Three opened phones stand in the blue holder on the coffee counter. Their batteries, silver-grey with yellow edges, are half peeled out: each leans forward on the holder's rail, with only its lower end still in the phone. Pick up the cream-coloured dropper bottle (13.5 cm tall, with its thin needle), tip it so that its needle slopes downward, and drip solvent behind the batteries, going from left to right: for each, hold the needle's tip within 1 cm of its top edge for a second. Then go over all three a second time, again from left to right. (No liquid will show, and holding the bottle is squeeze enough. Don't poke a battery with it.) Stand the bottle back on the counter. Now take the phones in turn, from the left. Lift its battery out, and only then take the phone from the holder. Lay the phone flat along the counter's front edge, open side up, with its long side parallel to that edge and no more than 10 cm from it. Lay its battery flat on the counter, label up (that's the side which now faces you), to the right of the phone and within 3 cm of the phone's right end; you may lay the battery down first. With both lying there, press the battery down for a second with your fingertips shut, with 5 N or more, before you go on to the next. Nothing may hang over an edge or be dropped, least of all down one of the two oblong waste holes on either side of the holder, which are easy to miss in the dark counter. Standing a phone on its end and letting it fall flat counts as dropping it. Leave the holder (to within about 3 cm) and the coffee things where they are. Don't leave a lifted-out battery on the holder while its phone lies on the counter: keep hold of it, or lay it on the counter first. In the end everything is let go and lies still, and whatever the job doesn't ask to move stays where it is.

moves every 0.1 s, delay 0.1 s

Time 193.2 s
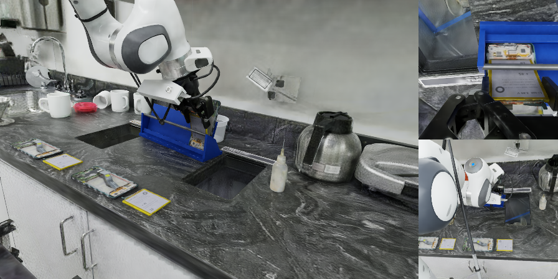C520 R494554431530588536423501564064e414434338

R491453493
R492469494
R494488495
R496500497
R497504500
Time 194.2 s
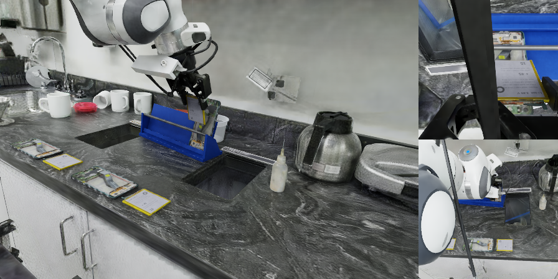C520 R491542429529589536423500564064e410430328

R503499502
R502500502
R502500502
R502501502
R501501501
hold
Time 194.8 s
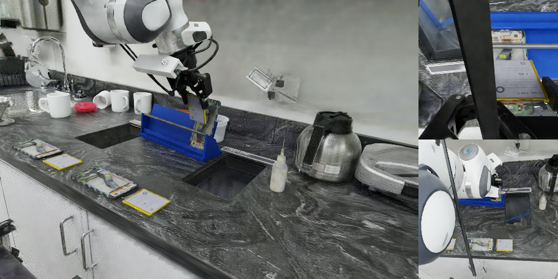C520 R492541429530589535423500564064e410430328

hold
hold
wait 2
R492494489496497499490
R484489477492494498490
R476482467490492499490
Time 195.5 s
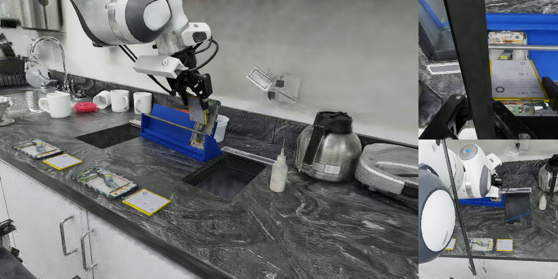C520 R492542428530589533422503563064e410430327

R477481470493494500490
R481485462490491500490
R487493454486488499490
R491497462489490500490
R499502461488488499490
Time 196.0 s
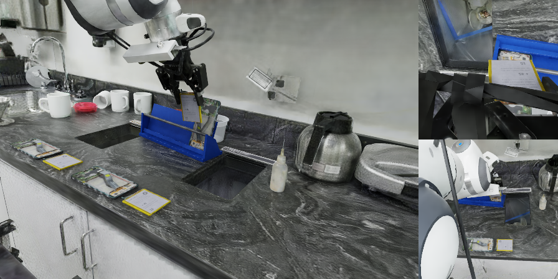C520 R488538418530593521417514554064e409428318

R506506459485485499490
R506506465488487499490
R509507464487486499490
R511508462485484498490
R507507469487486499490
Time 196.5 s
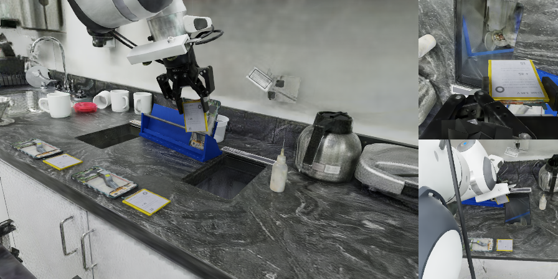C520 R492541405530595507412525540064e409427315

R509508467486486499490
R511510464484484499490
R510508470487487499490
R512510468486486499490
R514512466483485499490
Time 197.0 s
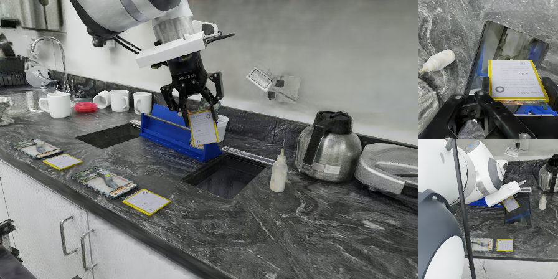C520 R497544392532594493408533521064e410427315

R510511472486487499490
R512513470485486499490
R514514467484484499490
R510512472487487500490
R511513469485486500490
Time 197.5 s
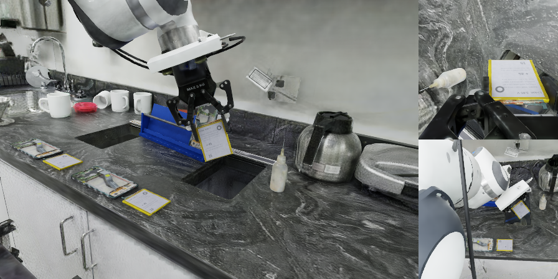C520 R504547380538590480408539501064e411428317

R512513466483485500490
R508512472486487501490
R509513470485486501490
R511514467483485501490
R508512472487487501490
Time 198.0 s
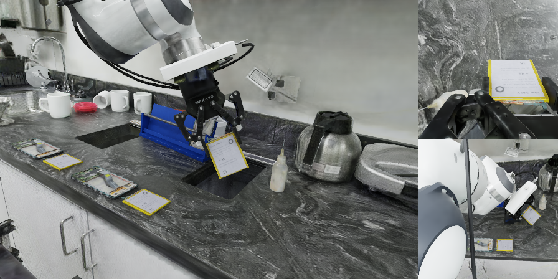C520 R510550369544584468410539480064e412428320

R509514470486487501490
R511515467484485501490
R507514473486487502490
R508515470485487502490
R510516468483486501490
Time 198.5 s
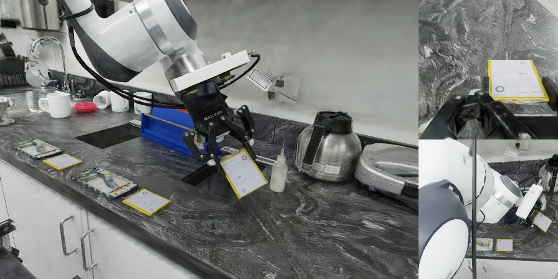C520 R516554357551575458415536460064e415429322

R507514473486488502490
R507516470485487502490
R509516467483486502490
R506515473487488502490
R507517470485488502490
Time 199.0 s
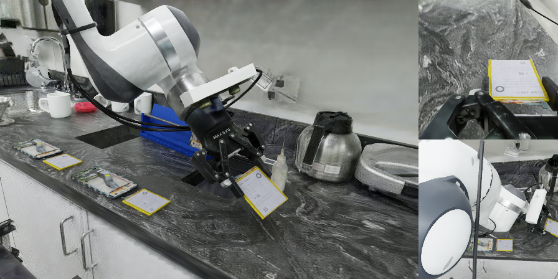C520 R523557345560564452424528442064e417431326

R509518468484487502490
R505517474487489502490
R505523471486489502490
R505526472485488502490
R501525478488490502490
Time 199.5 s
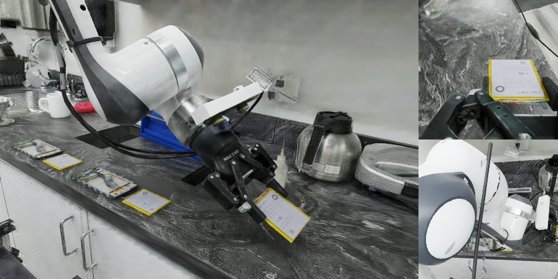C520 R529560334569552449434516426064e421433331

R499529481489491502490
R498530485490492502490
R498530486490493502490
R498528486491494502490
R498523489493496502490
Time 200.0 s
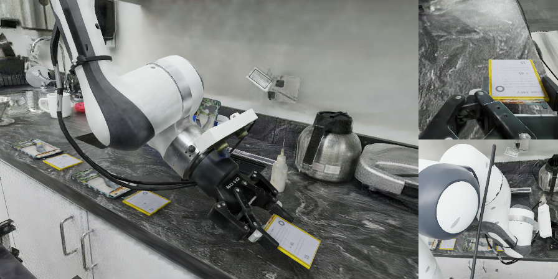C520 R532567328576543451444504417064e425438339

R497521493496498502490
R495519496
R494519498
R493518499501500503490
R492519499501500503490
